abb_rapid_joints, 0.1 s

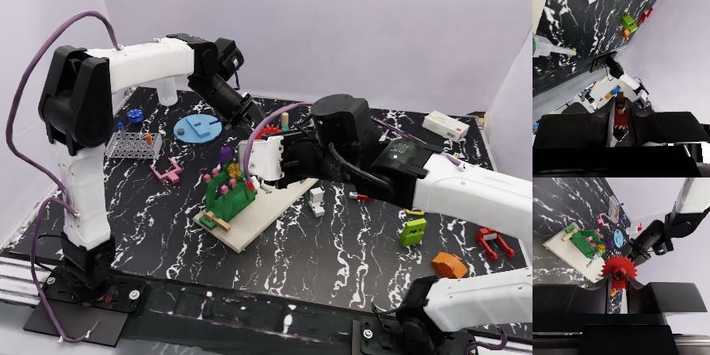R joints 64 55 48 -14 2 -67, 185 -12 270, 44 82 -36, 48 12 87, 26. L joints -25 106 92 -61 56 -57, 261 10 229, -21 -81 -54, 49 -57 66, 20. Camera -351 -97 716, 71 13 -69, 18 -98 0
T_ROB_R: MoveAbsJ [64.2,55.2,47.5,-13.6,1.6,-66.9], vmax, fine, tool0;
T_ROB_R: g_MoveTo 25.9;
T_ROB_L: MoveAbsJ [-25.0,105.8,91.6,-60.8,55.7,-57.4], vmax, fine, tool0;
T_ROB_L: g_MoveTo 19.8;

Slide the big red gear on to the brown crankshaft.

T_ROB_R: MoveAbsJ [62.9,56.8,48.3,-16.6,1.1,-70.7], vmax, fine, tool0;
T_ROB_R: g_MoveTo 0.0;
T_ROB_L: MoveAbsJ [-25.0,105.5,91.6,-61.4,56.0,-56.8], vmax, fine, tool0;
T_ROB_L: g_MoveTo 0.0;
